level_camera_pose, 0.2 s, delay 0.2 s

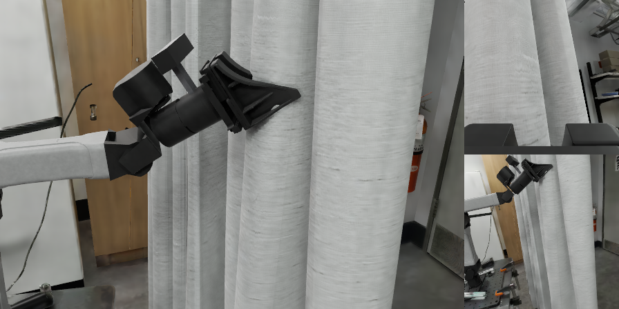R 80 145 565, 83 -52 -18, -15 10 -98, 12. Camera 708, 0 38 92, 100 0 0
R520536391583448482485510402012

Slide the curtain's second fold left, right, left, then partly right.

R520536391583448482486511402000
